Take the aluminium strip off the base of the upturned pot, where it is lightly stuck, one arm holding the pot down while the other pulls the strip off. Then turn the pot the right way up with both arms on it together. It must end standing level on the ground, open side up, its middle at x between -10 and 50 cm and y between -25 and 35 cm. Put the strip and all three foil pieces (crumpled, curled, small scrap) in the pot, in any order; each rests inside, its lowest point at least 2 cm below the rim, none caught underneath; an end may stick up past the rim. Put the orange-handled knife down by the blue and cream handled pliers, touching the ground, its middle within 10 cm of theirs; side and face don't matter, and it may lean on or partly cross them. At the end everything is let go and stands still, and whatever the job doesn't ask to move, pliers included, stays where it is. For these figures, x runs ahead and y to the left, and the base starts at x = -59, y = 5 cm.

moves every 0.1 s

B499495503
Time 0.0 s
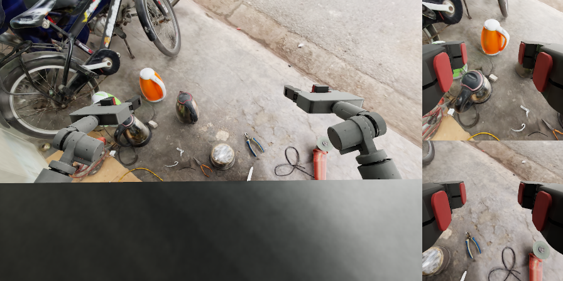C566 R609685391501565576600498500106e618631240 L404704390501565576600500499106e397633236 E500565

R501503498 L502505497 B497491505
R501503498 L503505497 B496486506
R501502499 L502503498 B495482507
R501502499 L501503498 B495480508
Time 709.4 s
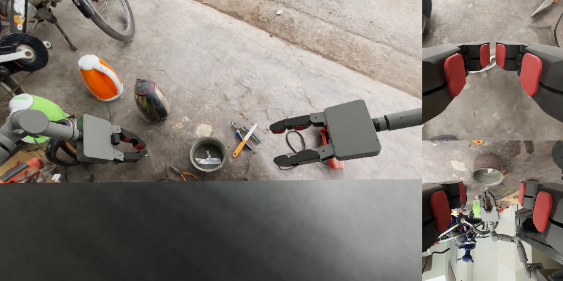C566 R561670318415553500499500400106e668573261 L420722334551585514522503403010e350608253 E500565

hold
L500500500500500500513
L500500500500500500507
hold
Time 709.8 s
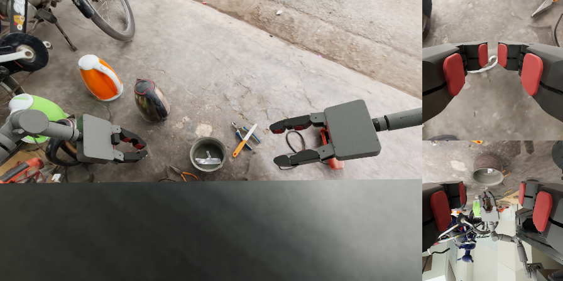C566 R561670318415553500499500400106e668573261 L420722334551585514522503403022e350608253 E500565

hold
hold
hold
L500500500500500500511
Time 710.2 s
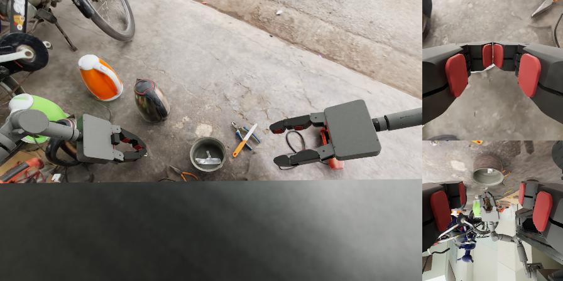C566 R561670318415553500499500400106e668573261 L420722334551585514522503403013e350608253 E500565

L500500500500500500513
L499500500500500500508
hold
L500498500500500500540
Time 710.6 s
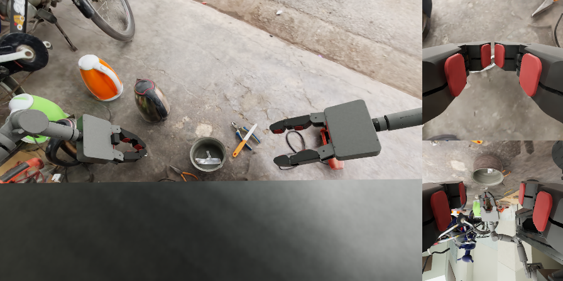C566 R561670318415553500499500400106e668573261 L420722334551585514523503403028e350608253 E500565

L500497500500500500540
L500498500500500500540
L500499500500500500540
L500500500500500500534
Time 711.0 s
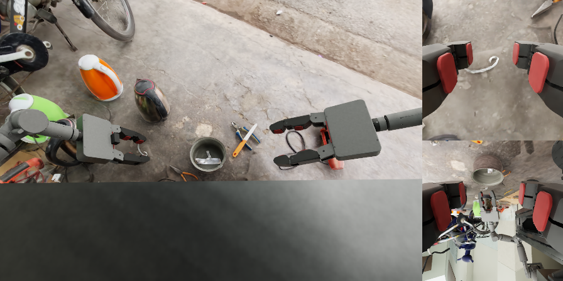C566 R561670318415553500499500400106e668573261 L420721334551585514523503403096e350608253 E500565

L500500500500500500520
L500500500500500500507
hold
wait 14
L500500500500500500496
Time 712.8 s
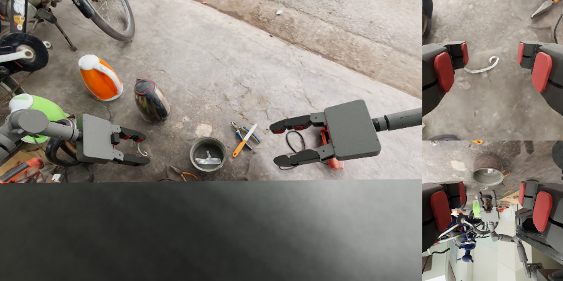C566 R561670318415553500499500400106e668573261 L420721334551585514523503403101e350608253 E500565

hold
L500500500500500500505
L500500500500500500517
hold
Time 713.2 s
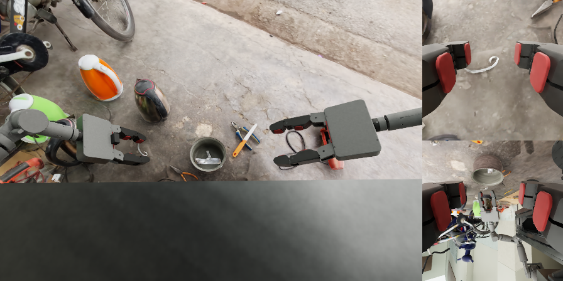C566 R561670318415553500499500400106e668573261 L420721334551585514523503403097e350608253 E500565

L500500500500500500507
L500499500500500500507
hold
L499500500500500500512
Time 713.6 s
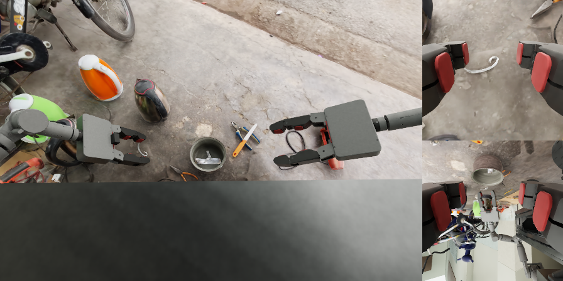C566 R561670318415553500499500400106e668573261 L420721334551585514522503403104e350608253 E500565

hold
hold
L500500500500500500512
hold
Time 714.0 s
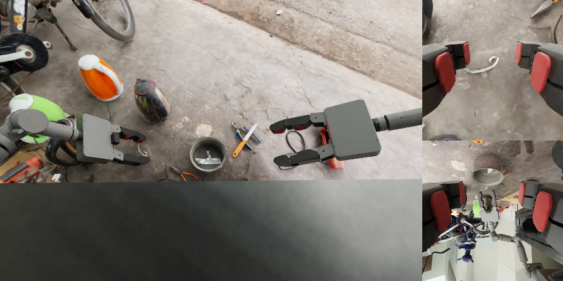C566 R561670318415553500499500400106e668573261 L420721334551585514522503403098e350608253 E500565

L500500500500500500506
L500500500500500500509
hold
L500500500500500500510
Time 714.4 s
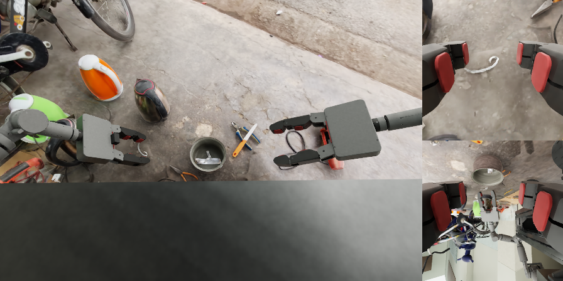C566 R561670318415553500499500400106e668573261 L420721334551585514522503403104e350608253 E500565

hold
hold
L500500500500500500512
hold
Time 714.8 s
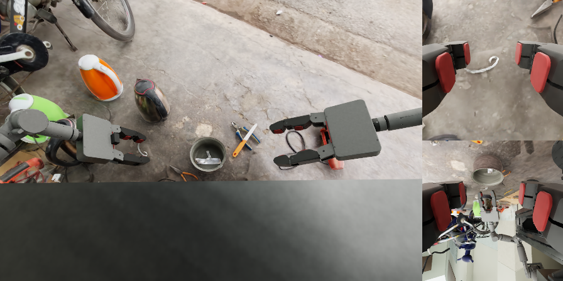C566 R561670318415553500499500400106e668573261 L420721334551585514522503403098e350608253 E500565

hold
L500500500500500500509
hold
L500500500500500500510
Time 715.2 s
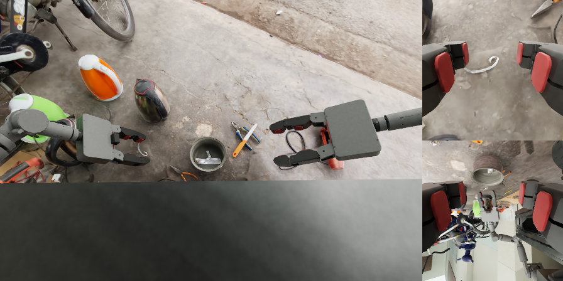C566 R561670318415553500499500400106e668573261 L420721334551585514522503403104e350608253 E500565

hold
hold
L500500500500500500515
hold
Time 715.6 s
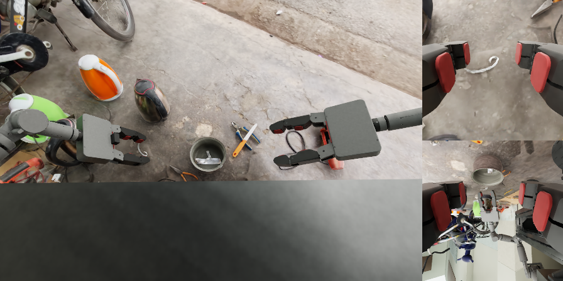C566 R561670318415553500499500400106e668573261 L420721334551585514522503403097e350608253 E500565

hold
L500499500500500500511
hold
L500500500500500500510
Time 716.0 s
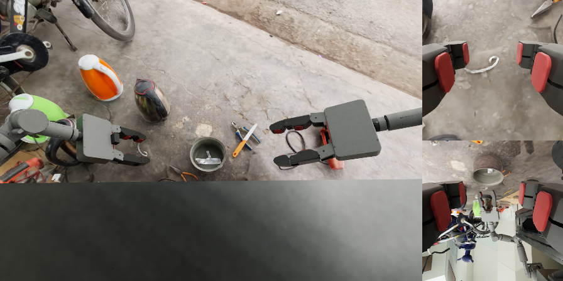C566 R561670318415553500499500400106e668573261 L420721334551585514522503403104e350608253 E500565

hold
hold
L500500500500500500511
hold
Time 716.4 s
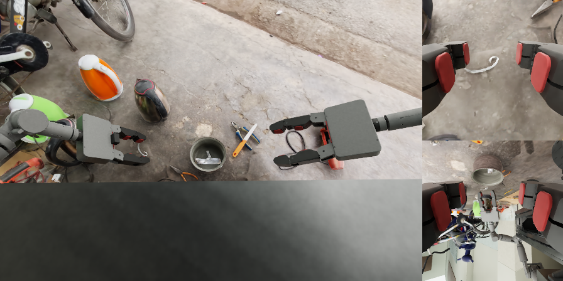C566 R561670318415553500499500400106e668573261 L420721334551585514522503403096e350608253 E500565

hold
L500500500500500500514
hold
L500500500500500500508
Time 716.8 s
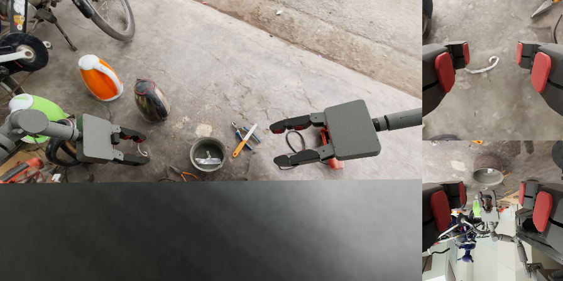C566 R561670318415553500499500400106e668573261 L420721334551585514522503403103e350608253 E500565

L500500500500500500506
hold
L500500500500500500510
hold
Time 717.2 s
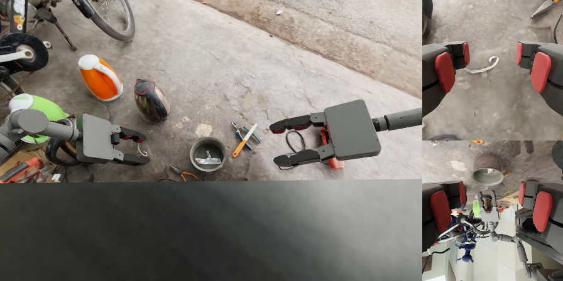C566 R561670318415553500499500400106e668573261 L420721334551585514522503403094e350608253 E500565

hold
L500500500500500500515
hold
L500500500500500500507
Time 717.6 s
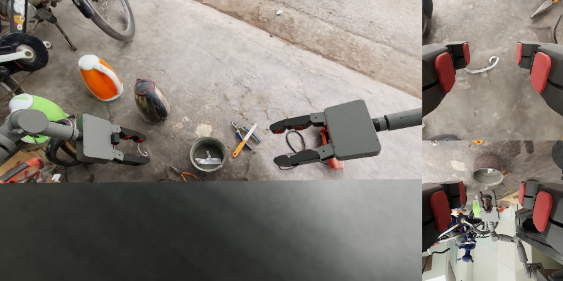C566 R561670318415553500499500400106e668573261 L420721334551585514522503403102e350608253 E500565

L500500500500500500505
hold
L500499500500500500513
hold
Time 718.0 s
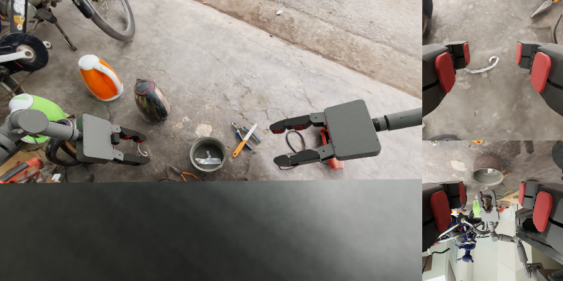C566 R561670318415553500499500400106e668573261 L420721334551585514522503403095e350608253 E500565

hold
L500500500500500500512
hold
L500500500500500500508
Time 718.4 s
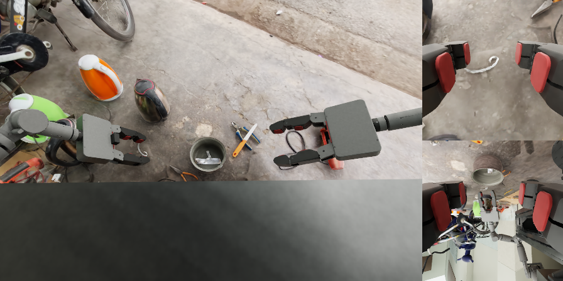C566 R561670318415553500499500400106e668573261 L420721334551585514522503403101e350608253 E500565

L500500500500500500506
hold
L500500500500500500512
hold
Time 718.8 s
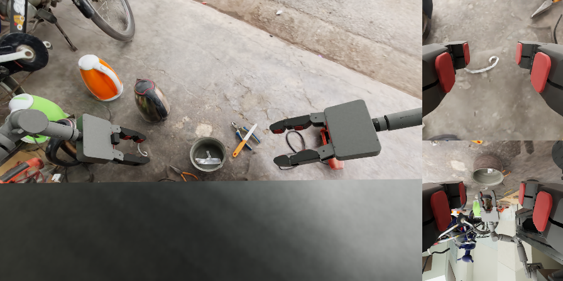C566 R561670318415553500499500400106e668573261 L420721334551585514522503403094e350608253 E500565

hold
L500500500500500500515
hold
L500500500500500500509
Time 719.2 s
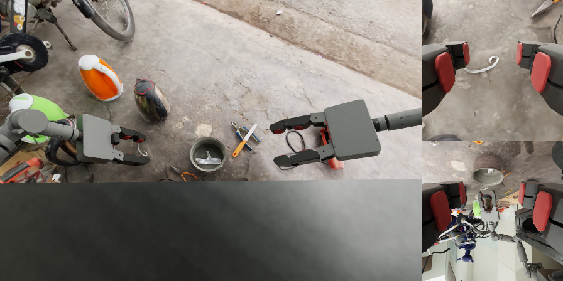C566 R561670318415553500499500400106e668573261 L420721334551585514522503403102e350608253 E500565

hold
hold
L500500500500500500513
hold
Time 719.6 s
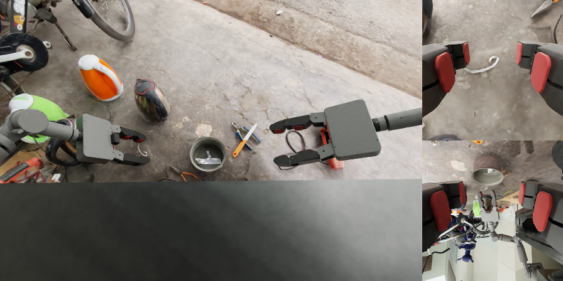C566 R561670318415553500499500400106e668573261 L420721334551585514522503403094e350608253 E500565

hold
L500500500500500500514
hold
L500500500500500500506
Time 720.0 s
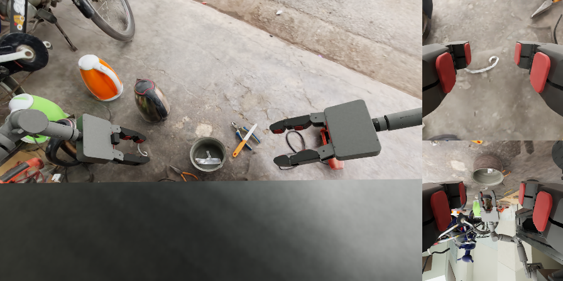C566 R561670318415553500499500400106e668573261 L420721334551585514522503403099e350608253 E500565

L500500500500500500509
hold
L500499500500500500512
hold
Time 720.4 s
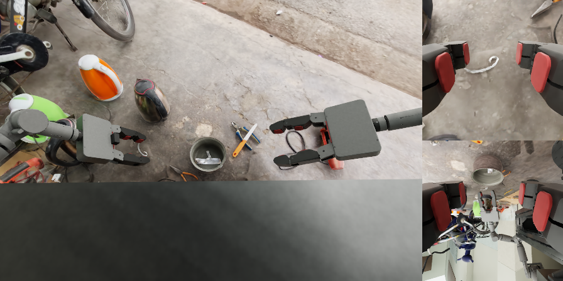C566 R561670318415553500499500400106e668573261 L420721334551585514522503403093e350608253 E500565

hold
L500500500500500500516
hold
L500500500500500500505
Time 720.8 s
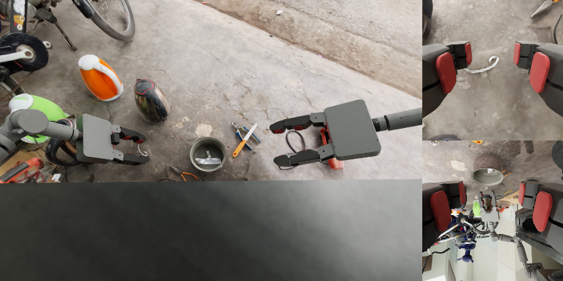C566 R561670318415553500499500400106e668573261 L420721334551585514522503403098e350608253 E500565

L500500500500500500512
hold
L500500500500500500512
hold
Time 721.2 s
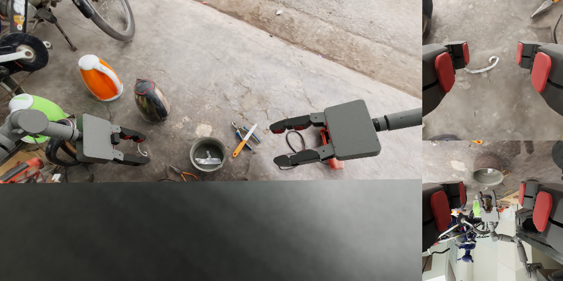C566 R561670318415553500499500400106e668573261 L420721334551585514522503403094e350608253 E500565

hold
L500500500500500500514
hold
hold
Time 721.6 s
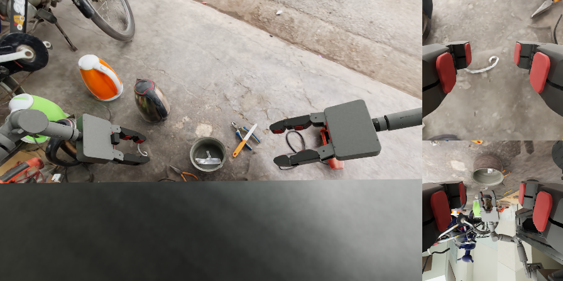C566 R561670318415553500499500400106e668573261 L420721334551585514522503403098e350608253 E500565

L500500500500500500509
hold
L500500500500500500512
hold
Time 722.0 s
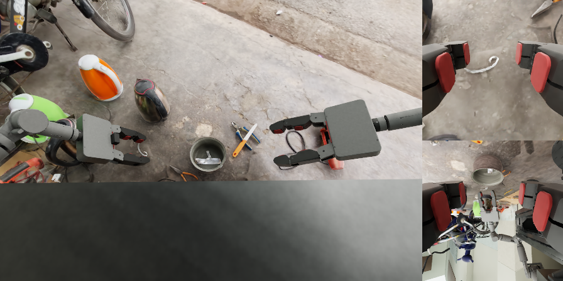C566 R561670318415553500499500400106e668573261 L420721334551585514522503403091e350608253 E500565

hold
L500500500500500500512
hold
L500499500500500500505
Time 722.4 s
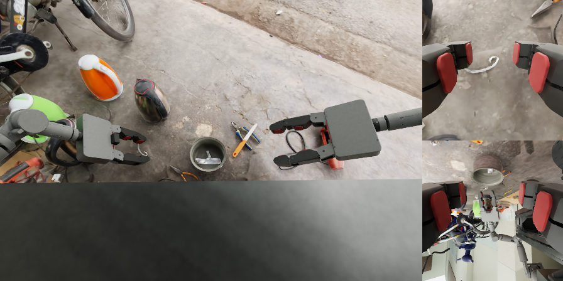C566 R561670318415553500499500400106e668573261 L420721334551585514522503403096e350608253 E500565

L500499500500500500513
hold
L500500500500500500508
hold
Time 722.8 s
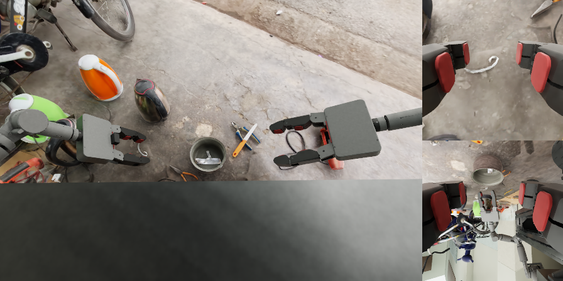C566 R561670318415553500499500400106e668573261 L420721334551585514522503403092e350608253 E500565

hold
L500500500500500500512
hold
hold
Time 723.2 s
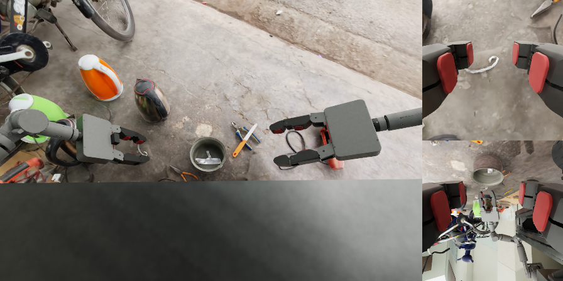C566 R561670318415553500499500400106e668573261 L420721334551585514522503403094e350608253 E500565

L500500500500500500514
hold
L500500500500500500505
L500500500500500500511
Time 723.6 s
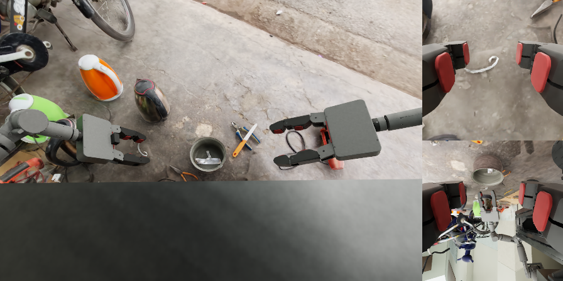C566 R561670318415553500499500400106e668573261 L420721334551585514522503403102e350608253 E500565

hold
L500500500500500500511
hold
hold
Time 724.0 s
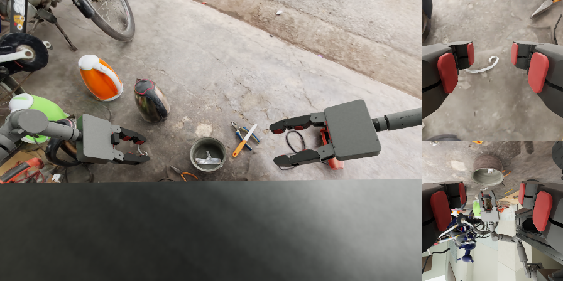C566 R561670318415553500499500400106e668573261 L420721334551585514522503403092e350608253 E500565

L500500500500500500513
hold
L500500500500500500506
L500500500500500500511
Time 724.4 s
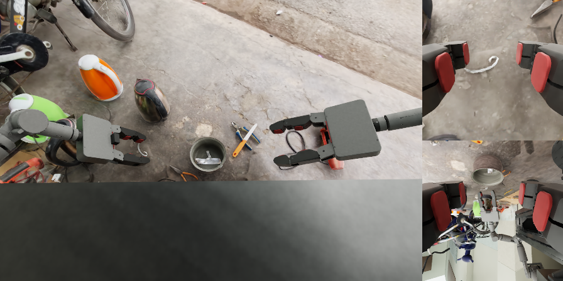C566 R561670318415553500499500400106e668573261 L420721334551585514522503403095e350608253 E500565

hold
L500500500500500500510
hold
hold
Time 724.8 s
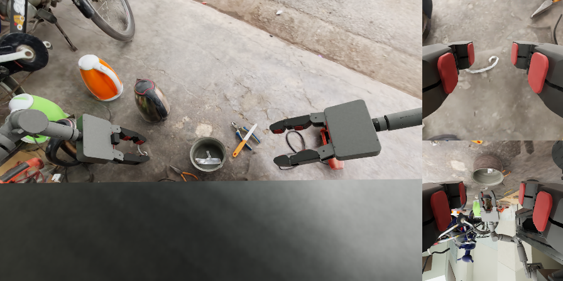C566 R561670318415553500499500400106e668573261 L420721334551585514522503403092e350608253 E500565

L500500500500500500511
hold
hold
L500500500500500500515
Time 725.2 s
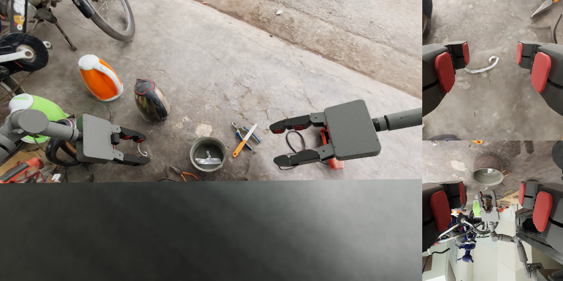C566 R561670318415553500499500400106e668573261 L420721334551585514522503403097e350608253 E500565

hold
L500499500500500500505
L500499500500500500505
hold
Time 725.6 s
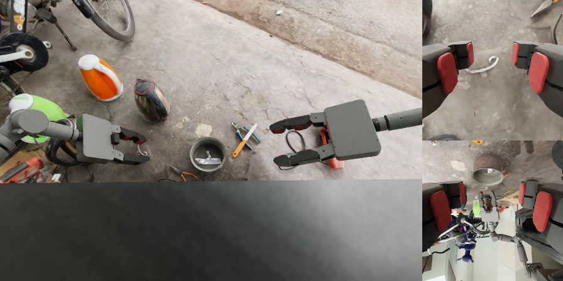C566 R561670318415553500499500400106e668573261 L420721334551585514522503403092e350608253 E500565

L499500500500500500512
hold
hold
L500500500500500500515
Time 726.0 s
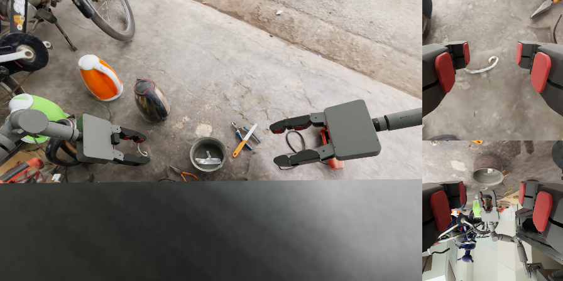C566 R561670318415553500499500400106e668573261 L420721333551585514522503403097e350608253 E500565

hold
L500500500500500500507
L500500500500500500512
hold
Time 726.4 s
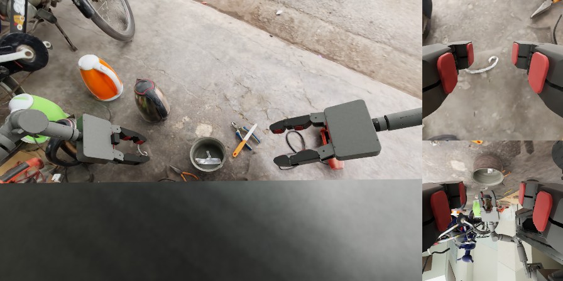C566 R561670318415553500499500400106e668573261 L420721333551585514522503403092e350608253 E500565

L500500500500500500511
hold
hold
L501500500500500500513
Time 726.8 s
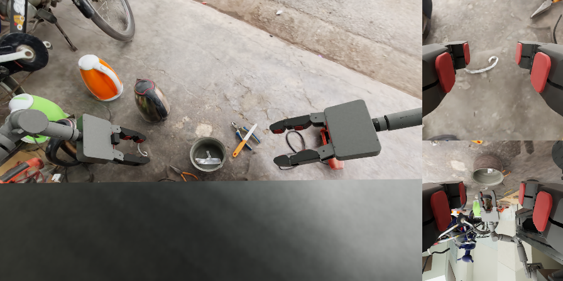C566 R561670318415553500499500400106e668573261 L420721333551585514522503403098e350608253 E500565

hold
hold
L500500500500500500513
hold
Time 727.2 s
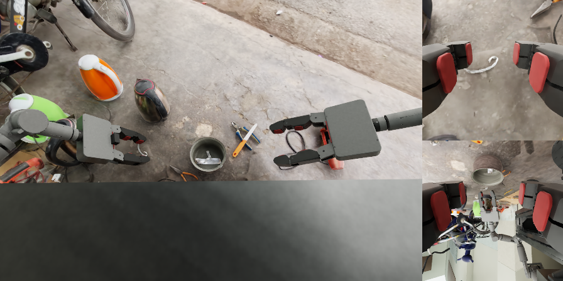C566 R561670318415553500499500400106e668573261 L420721333551585514522503403092e350608253 E500565

L500500500500500500506
L500500500500500500507
hold
L500500500500500500511
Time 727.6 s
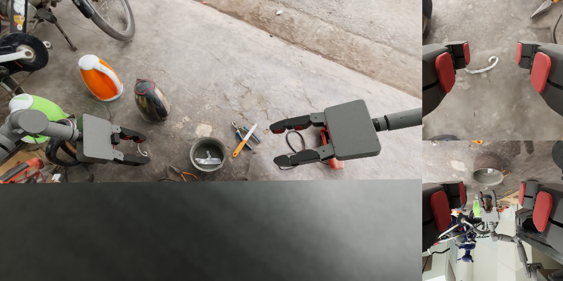C566 R561670318415553500499500400106e668573261 L420721333551585514522503403099e350608253 E500565

hold
hold
L500500500500500500512
hold
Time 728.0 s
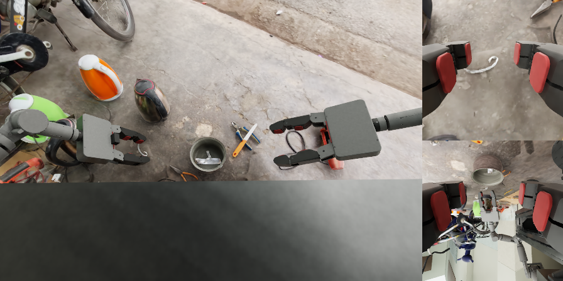C566 R561670318415553500499500400106e668573261 L420721333551585514522503403091e350608253 E500565

L500499500500500500507
L500499500500500500512
hold
L500500500500500500508
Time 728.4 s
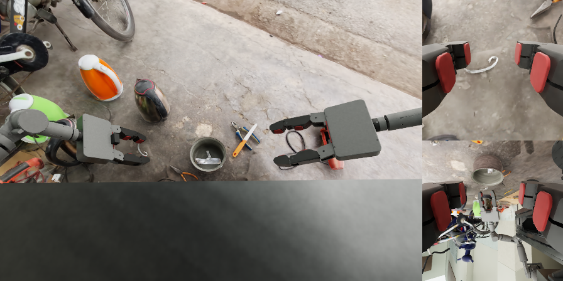C566 R561670318415553500499500400106e668573261 L420721333551585514522503403097e350608253 E500565

L500500500500500500505
hold
L500500500500500500512
hold
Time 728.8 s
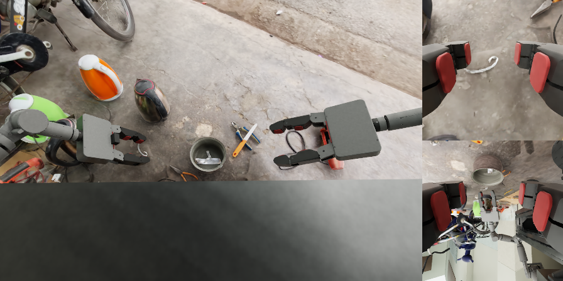C566 R561670318415553500499500400106e668573261 L420721333551585514522503403090e350608253 E500565

hold
L500500500500500500515
hold
L500500500500500500506
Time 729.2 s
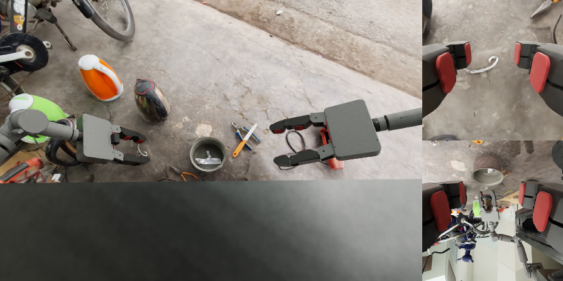C566 R561670318415553500499500400106e668573261 L420721333551585514522503403097e350608253 E500565

L500500500500500500507
hold
L500500500500500500512
hold
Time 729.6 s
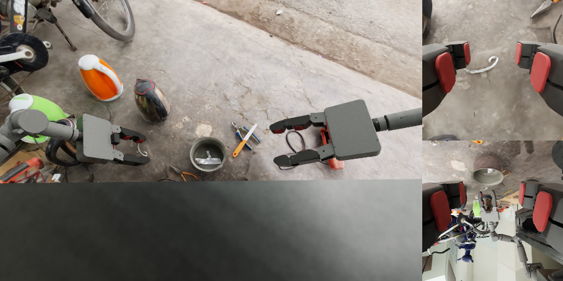C566 R561670318415553500499500400106e668573261 L420721333551585514522503403090e350608253 E500565

hold
L500500500500500500514
hold
L500499500500500500505
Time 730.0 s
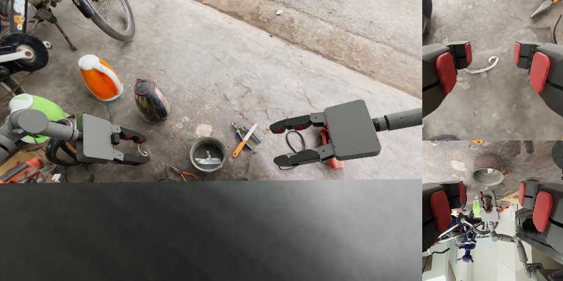C566 R561670318415553500499500400106e668573261 L420721333551585514522503403095e350608253 E500565

L500499500500500500507
hold
L500500500500500500513
hold
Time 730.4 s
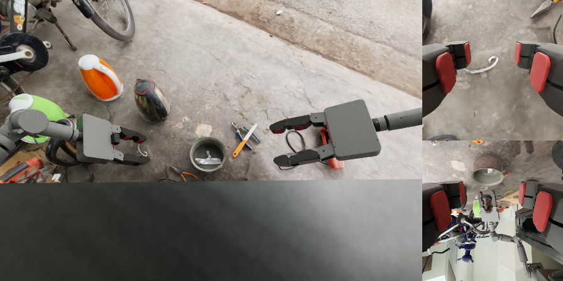C566 R561670318415553500499500400106e668573261 L420721333551585514522503403089e350608253 E500565

hold
L500500500500500500514
hold
L500500500500500500508
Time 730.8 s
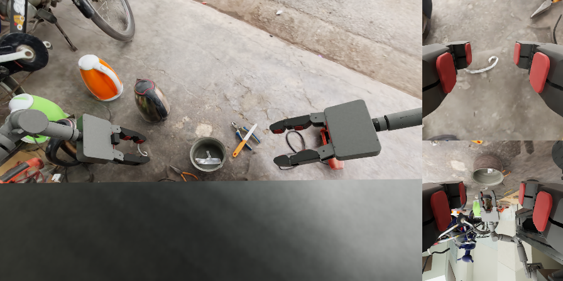C566 R561670318415553500499500400106e668573261 L420721333551585514522503403095e350608253 E500565

L500500500500500500507
hold
L500500500500500500512
hold
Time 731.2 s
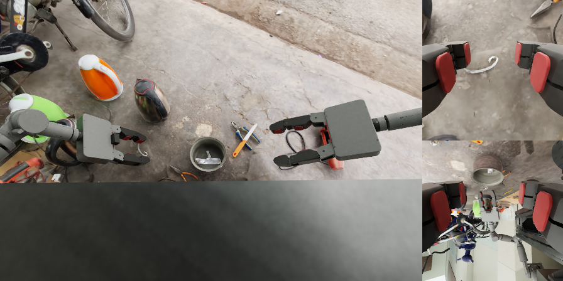C566 R561670318415553500499500400106e668573261 L420721333551585514522503403088e350608253 E500565

hold
L500500500500500500512
hold
hold
